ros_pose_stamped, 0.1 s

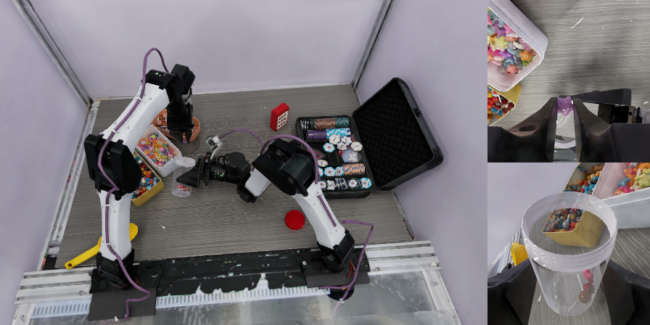R 294 134 80, 30 95 2, 69 -20 -70, 64. L 394 124 149, 21 -1 -98, -3 -100 1, 18. Camera -194 -40 894, 54 -2 -84, -7 -100 -2
right_pose: {position: {x: 0.2937, y: 0.1340, z: 0.0799}, orientation: {x: -0.678, y: -0.171, z: -0.373, w: 0.610}}
right_gripper: {position: 0.0640}
left_pose: {position: {x: 0.3938, y: 0.1241, z: 0.1489}, orientation: {x: 0.994, y: -0.014, z: 0.106, w: 0.004}}
left_gripper: {position: 0.0182}

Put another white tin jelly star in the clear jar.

right_pose: {position: {x: 0.2938, y: 0.1339, z: 0.0800}, orientation: {x: -0.678, y: -0.171, z: -0.373, w: 0.610}}
right_gripper: {position: 0.0224}
left_pose: {position: {x: 0.3615, y: 0.1214, z: 0.1371}, orientation: {x: 0.999, y: 0.049, z: 0.022, w: -0.004}}
left_gripper: {position: 0.0000}
